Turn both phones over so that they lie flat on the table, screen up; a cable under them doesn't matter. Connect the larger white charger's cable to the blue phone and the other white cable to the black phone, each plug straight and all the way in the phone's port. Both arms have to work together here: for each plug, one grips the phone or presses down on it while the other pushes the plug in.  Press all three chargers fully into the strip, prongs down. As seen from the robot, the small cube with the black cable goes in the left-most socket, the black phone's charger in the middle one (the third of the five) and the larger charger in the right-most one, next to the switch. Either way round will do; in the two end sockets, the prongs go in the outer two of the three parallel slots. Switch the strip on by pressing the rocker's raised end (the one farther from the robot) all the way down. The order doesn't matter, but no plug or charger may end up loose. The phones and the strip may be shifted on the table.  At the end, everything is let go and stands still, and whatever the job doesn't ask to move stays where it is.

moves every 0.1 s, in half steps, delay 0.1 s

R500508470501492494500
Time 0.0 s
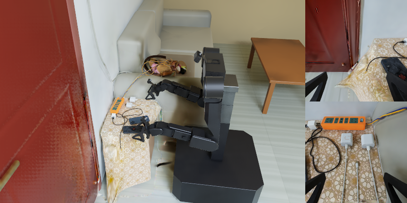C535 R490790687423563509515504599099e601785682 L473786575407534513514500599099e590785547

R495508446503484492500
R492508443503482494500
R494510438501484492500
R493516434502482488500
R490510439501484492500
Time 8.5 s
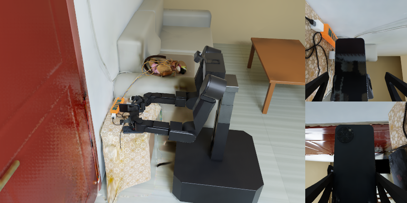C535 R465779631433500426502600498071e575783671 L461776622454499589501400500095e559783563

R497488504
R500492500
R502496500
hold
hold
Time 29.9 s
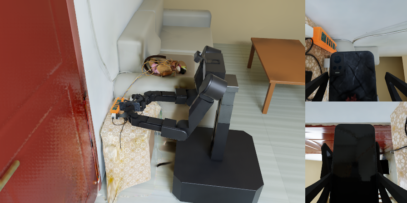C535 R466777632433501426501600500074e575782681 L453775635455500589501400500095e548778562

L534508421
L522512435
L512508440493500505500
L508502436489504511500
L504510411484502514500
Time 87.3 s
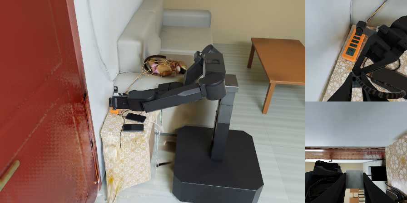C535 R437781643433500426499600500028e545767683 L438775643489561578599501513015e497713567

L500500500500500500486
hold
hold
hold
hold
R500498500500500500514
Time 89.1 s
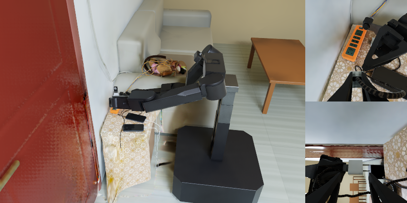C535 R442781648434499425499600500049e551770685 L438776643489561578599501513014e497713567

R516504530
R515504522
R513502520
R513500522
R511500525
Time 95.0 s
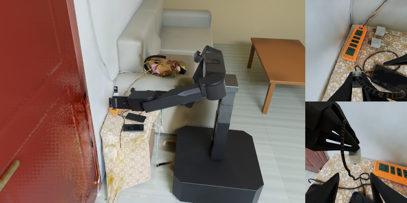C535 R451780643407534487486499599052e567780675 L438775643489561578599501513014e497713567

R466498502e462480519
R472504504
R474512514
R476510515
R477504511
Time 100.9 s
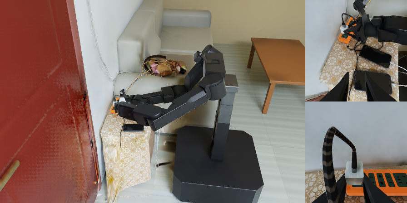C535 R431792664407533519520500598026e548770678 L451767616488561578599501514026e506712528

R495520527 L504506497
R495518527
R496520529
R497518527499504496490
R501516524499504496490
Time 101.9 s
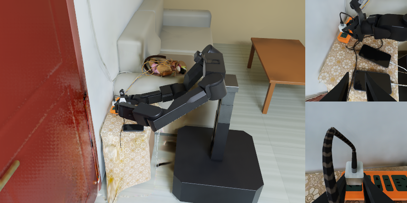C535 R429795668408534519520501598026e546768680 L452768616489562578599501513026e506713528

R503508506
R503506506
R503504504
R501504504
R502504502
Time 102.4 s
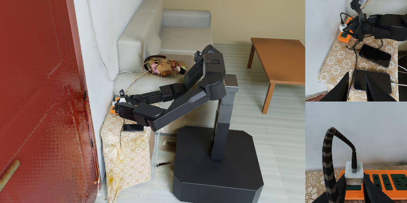C535 R430796669408534519521500598026e546768680 L452768616489562578599501514026e506713527

hold
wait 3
R500504500
R498510500
R498516502
R500522500
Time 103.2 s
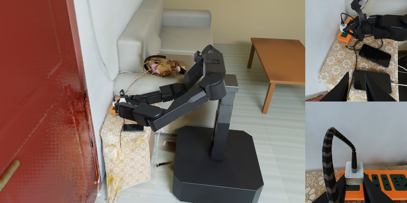C535 R430797669408534520521499598026e546768680 L452768616489562578599501514026e506713527

R500518498
R497516496
R501520494
R505526495496502497490
R512538498495502493490
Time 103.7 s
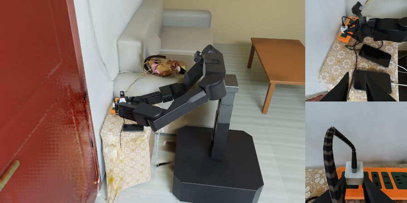C535 R430800670407532519520499598026e546768680 L452768616489562578599501514026e506713527

R516544500497502490490
R518546500497502490490
R522548497497502490490
R526556497495502491490
R530564498494502489490e508506501
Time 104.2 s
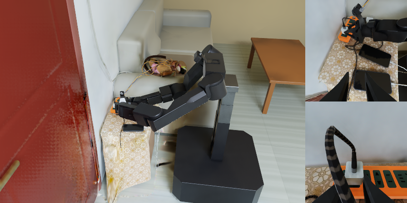C535 R430801670407533519520499598026e546767680 L452768616489562578599501514026e506713527

R532570498496502486490e508506503
R531566492502500484490
R534572496500500484490
R535576493498500482490
R538582495498500482490
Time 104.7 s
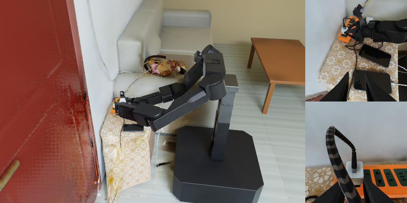C535 R430802670407532520521501598026e546767681 L452768616489562578599501514026e506713527

R542586494497500480490
R540580495500500482490
R540580495500500482490
R540580495498500482490
R540580495498500482490
R540580495500500482490
R540580495500500482490
R540580495498500482490
R540580495498500482490
R540580497497500480490
R530558498500500484490
R518534500501500490490
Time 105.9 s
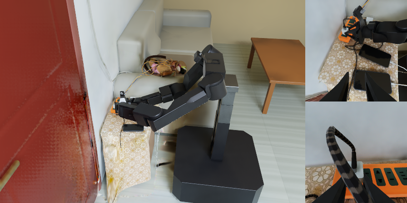C535 R430803670407532519521501598026e546767681 L452768616489562578599501514026e506713527

R506512501501500494490
R496490503502500498490
R496490503502500500517
R496490503502500500517
R526486497502500500514
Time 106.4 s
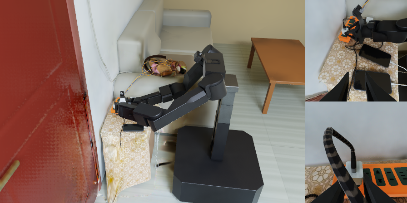C535 R430803671408534520521501598034e546768681 L452768616489562578599501514026e506713527

R552472485
R571474470499496504509
R573492470498496502509
R557492474501496504506
R543488478501498504512
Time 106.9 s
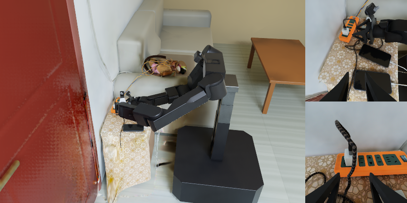C535 R443800669409535521522500598050e557774684 L452768616489562578599501514026e506713527

R536490481500498502511
R532496482500498502506
R528500486
R522502487
R520500487
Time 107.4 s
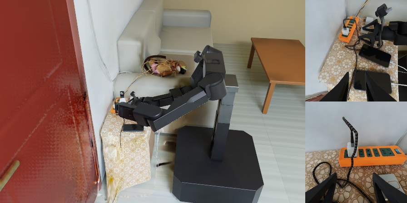C535 R450799667408534521522500597060e564777685 L452768616489562578599501514026e506713527

R519500489
R521502489
R521504489
R515502490
R509500491
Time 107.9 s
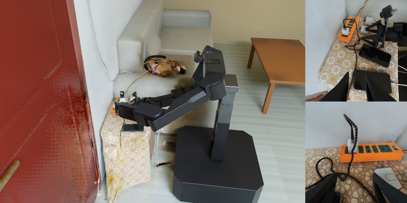C535 R453799666408534521522500597060e567778685 L452768616489562578599501514026e506713527

R505498493
R505500493
R505502493
R505502493
R505502493
R504502497
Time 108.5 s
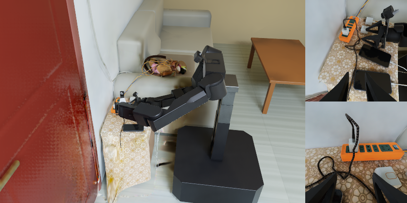C535 R454799666408534520522500598060e567779685 L452768616489562578599501514026e506713527

R502500498
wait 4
R498500502498498498500e498500502
R493502507497498492500e496498503
R488502518496498486500e490496503
R480498531493500481500e484492504
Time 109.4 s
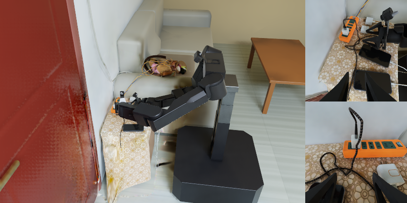C535 R455801664410539518519500598060e567779685 L452768616489562578599501514026e506713527

R479496539493500477500e481490507
R472486546493500475500e473486508
R474482550492500471500e469484508
R483484555494500469500e471484508
R491488554494500469500e473486506
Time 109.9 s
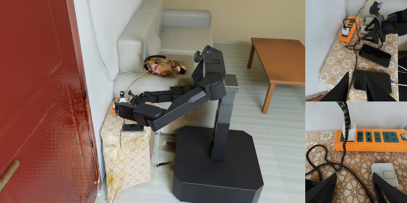C535 R454803670423563511514501599060e564777686 L452768616489562578599501514026e506713527

R497488553494500469500e474486505
R501486550496500468500e474486505
R502482546496500472500e474486505
R503482538495500478500e478488505
R502486532496502484500e484490502
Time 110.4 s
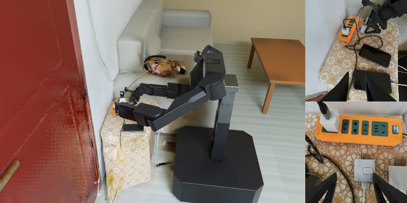C535 R457802679445584506511500599060e560774688 L452768616489562578599501514026e506713527

R499490524499502490500e488492502
R494492515e490494501
R491494509
R491494509
R491494509
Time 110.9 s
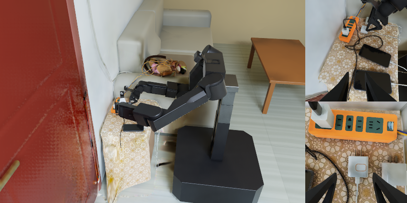C535 R458802682451587505510500599060e559774688 L452768616489562578599501514026e506713527

R493494507
R496498503
hold
hold
hold
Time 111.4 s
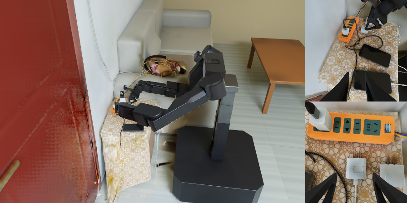C535 R457801683451587505511500599060e557773688 L452768616489562578599501514026e506713527

hold
R486520504498502500500
R473542508498504500500
R474552505
R482550498
R491534495
R494522489
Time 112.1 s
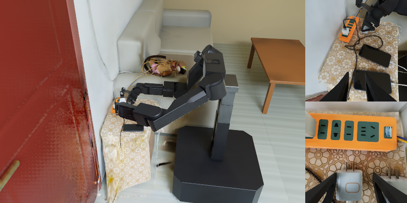C535 R452809687451587508513499599060e554771688 L452768616489562578599501514026e506713527

R494510487
R496506484
R496502484
R498502482
R498500482498498502467
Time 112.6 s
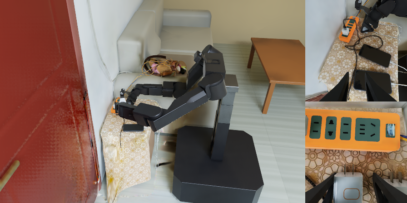C535 R451811687452587508514499599060e553770688 L452768616489562578599501514026e506713527

R496500482498498502467
R498500482498498500479
R498500484498498500486
R499500490498500500486
R499500496500500500486
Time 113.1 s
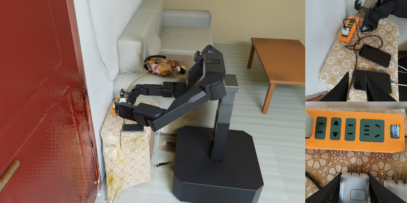C535 R451811686451587507513499599042e553770688 L452768616489562578599501514026e506713527

R501476496496500501490 L507502507500500514500
R503450496494500501490 L514506512500502530500
R507426493481500507490 L533504520502506532500
R511416490469500508490 L533502522502506530500
R511438505479500509490 L527496521503506520500
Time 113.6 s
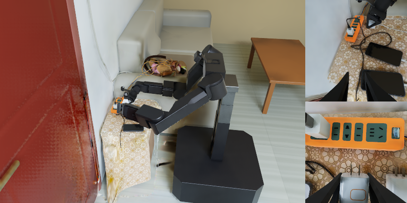C535 R452802682452588497512511599042e553771688 L453770616476560576597521514026e509715524

R513442506479502507490 L525496519503504520500
R524440499470500504490 L518498516500502530500
R517448506479502507490 L524500513503504520500
R512450500477502507490 L528502516503506520500
R517450488466500504490 L520502517500502532500
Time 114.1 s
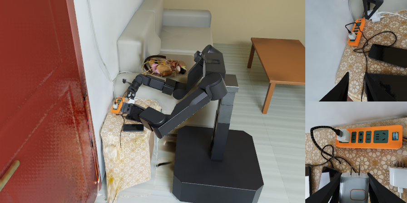C535 R455788680449582476510533594042e555772687 L456770619464553577590542513026e512719521

R509456475462502505490e506504503 L531506520500504532500e517536492
R503468461462500505490e506504501 L539512523500506530500
R501486460468498504490 L531506522504504532500
R496492458464500505490 L529500522502504534500
R496498452458500502490 L529506520501504534500
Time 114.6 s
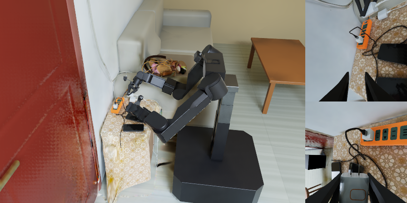C535 R455778670446568450507563578042e555772686 L459771623449539577571569512026e515727520

R497506450458498500490e507506493 L535514524500506532500
R496506454460500499490e508504503 L533516524500506530500
R500514458469498498490 L534512528500506530500
R500514458464498499490 L532508532500504532500
R498510452460498499490 L536510540502506532500
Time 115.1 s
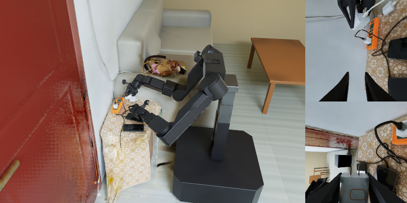C535 R453775658445543428502587550042e555773681 L463772623439522576544589510026e518733520

R497510446460498499490e504506485 L536512542502508530500
R495508450460498499490e505504495 L529516535500504530500
R500518454467496496490 L517520524498500531500e512544529
R499518462467498496490 L515524522499500526500e512542527
R499512466475498497490 L507518519502500518500
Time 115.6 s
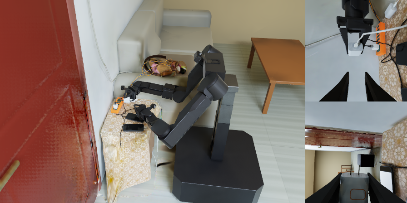C535 R451773645446513417499599517042e554774677 L471773629439502579514599508026e520741524

R502512484489500495490e504500512 L497510525498500518500
R503508504e506500529 L494506529499500520500
R509518507508498499490 L500512528499502510500
R506516515 L497514525
R505514509 L492510519
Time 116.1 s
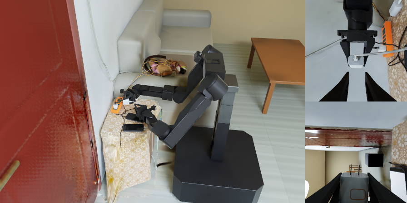C535 R450772640447506416499600507042e554774676 L471774632439493579500600509026e520745529

R505512509 L489504524
R505510509e506500527 L490500530
R503506506e504498528 L488496528
R504504503 L483496526
L487496520
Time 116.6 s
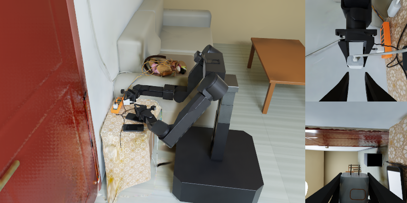C535 R451774642447507416500600508042e555774679 L470775635439494579501600508026e520746531

R499496496 L488494516
L490492513
L490492513
L490492513
L490492513
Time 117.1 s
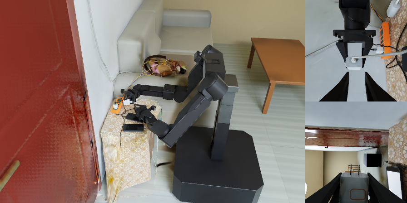C535 R451774642446507416500600509042e555774679 L470776635439494579501600508026e519746532

L493490511
L495490507
L496496503
hold
hold
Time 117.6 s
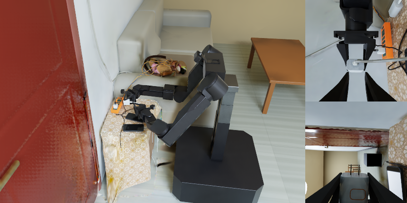C535 R451774641447507416500600509042e555774679 L469775637439494579501600508026e518746533

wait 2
L489492511499500496508
L483488520497502494508
L487484522
L488490518
L489502511
L487502512
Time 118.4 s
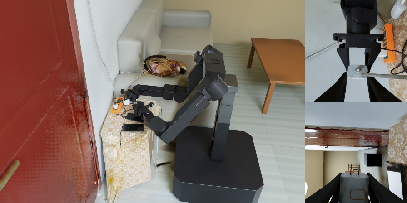C535 R451774641447507416500600509042e555774679 L466773641440496580503600507034e516744536

L487498512
L487496512
L491498505
L493498505
L491500505
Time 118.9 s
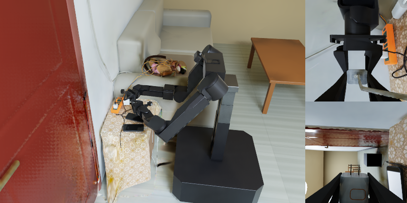C535 R451774641447507416500600509042e555774679 L464773644440496580503600507034e515745539

L493498505
L495496505
L496498501
hold
L498498500500500500467
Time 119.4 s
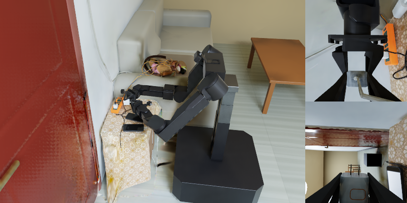C535 R451774641447507416500600509042e555774679 L463773645440496580503600507034e515745540

L498498500500500500467
L498498500500500500481
L500498500502500500491
L498498498500500500491
L500500500500500500491
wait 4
R500500500500500500518
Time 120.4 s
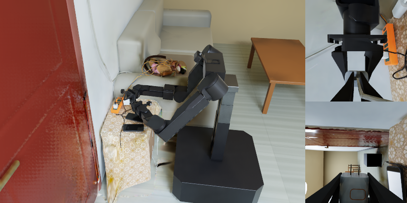C535 R451774642446507416500600509042e555774679 L463774645440497580503600507009e515745541

R500500500500500500518
R500500500500500500515
hold
hold
hold
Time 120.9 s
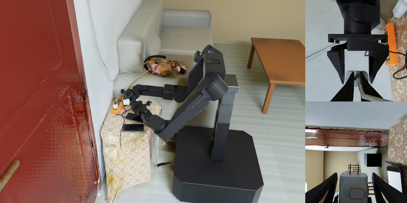C535 R451774642446507416500600509058e556774680 L463773645440496580503600507009e514745540

hold
R513498524
R529496549
R535494564515506506500 L494500499500498484492
R529490565528512512500 L488496498500498468491
R522480543535512520500 L488474500503500465492
R518474528535510520500 L488460500506500467492
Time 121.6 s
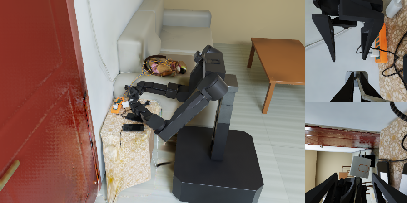C535 R457774652443515419496598520058e562776685 L461777645439509578521598506009e514743540

R513480504537506517500 L483468490502498469492
R505484493537508517500 L480478483500498468491
R502484488535508518500 L478478483501498466492
R504486485535506518500 L474474483502498467492
R502492486535508518500 L472476484502496467491
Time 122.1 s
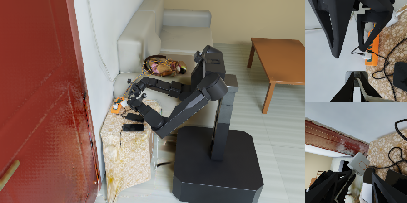C535 R458770654433529432485585551058e566777688 L458774646445528579553585507010e510737539

R502492484534508516500 L467480482500494468491
R503496479534506516500 L465486480500494468491
R499494478535506518500 L459488481499494466491e490482501
R497498478534508516500 L459490483498494466491
R497500476534508516500 L459488491499494466491
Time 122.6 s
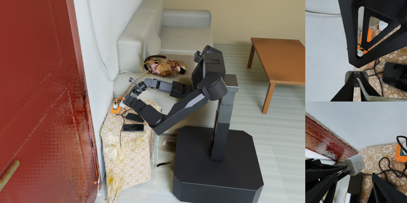C535 R457770651423538449480562576058e566777689 L453772644456545578578562508010e507731539

R496502472534506516496 L463488497499496466491
R496506470532506514500 L459490493499494466491
R494506469532506514500 L458494489499492466491
R492508469532506516500 L456496488499492466491
R491510465528506514500 L458498489500494468491
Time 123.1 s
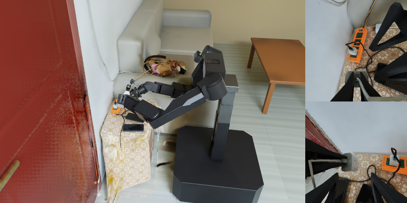C535 R455771649414540469481530593055e565777688 L448771644473558577594532509010e503726545

R492514467523504509500 L460498489498492472491
R492516469519502506500 L466498488499492476491
R489516477517504506500 L473500492499494480491
R487512480515504506500 L473500492499494480491
R489510475517504506500 L475498493499496480491
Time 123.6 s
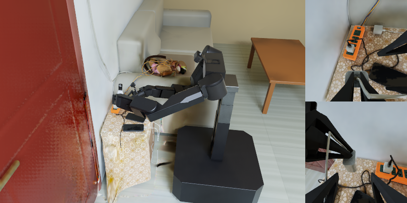C535 R453773645409536482484509598055e564777686 L443771643486563576599509511010e500721554

R487510478515504506500 L473498494500494484491
R491506479506500503500 L477496493501494492491
R496504484 L487498492
R495500491 L493498493
R495498491 L496496499
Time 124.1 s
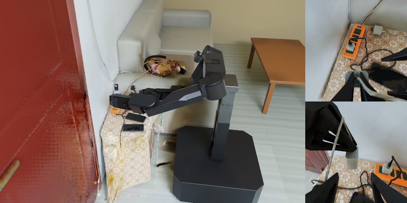C535 R452775643407535487486500599055e563777685 L440771642490565575599500512010e499718561

R495498491 L498496498
R495498491 L498494498
R497496490 L498494498
R497496492 L498496498
R496496499 L498496498
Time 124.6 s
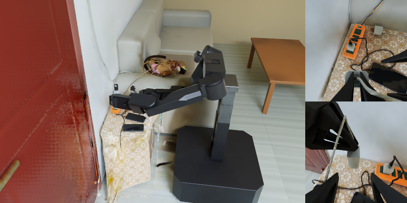C535 R452776642407535486486500599055e563777684 L439771642490565576599500513010e499718561

R498496498
hold
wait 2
R477504497
R459508495
R451512496500502500500
